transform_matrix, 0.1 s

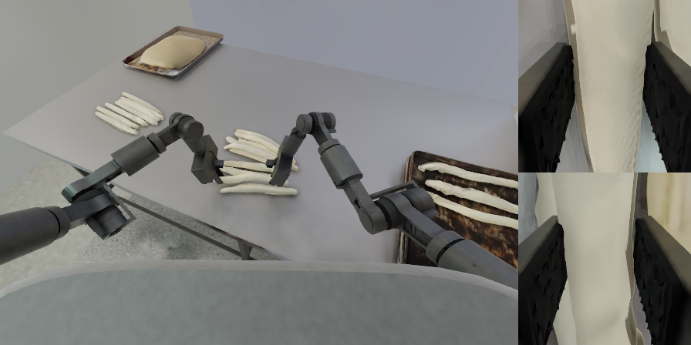R 577 -42 62, 5 24 -97, 98 -21 0, 25. L 592 179 43, 0 -25 -97, -100 -1 0, 26. Base. Camera 63 -2 808, 59 2 -81, 1 -100 -1
right matrix: 0.204 0.978 0.051 0.577 0.947 -0.211 0.244 -0.042 0.249 -0.001 -0.968 0.062; gripper: 0.025
left matrix: 0.006 -1.000 0.002 0.592 -0.968 -0.006 -0.252 0.179 0.252 0.000 -0.968 0.043; gripper: 0.026
base: 0.000 0.000 0.000

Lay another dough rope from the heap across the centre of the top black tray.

right matrix: 0.200 0.979 0.049 0.577 0.948 -0.205 0.243 -0.043 0.247 -0.002 -0.969 0.073; gripper: 0.022
left matrix: 0.015 -1.000 0.003 0.592 -0.968 -0.015 -0.251 0.178 0.251 0.001 -0.968 0.054; gripper: 0.023
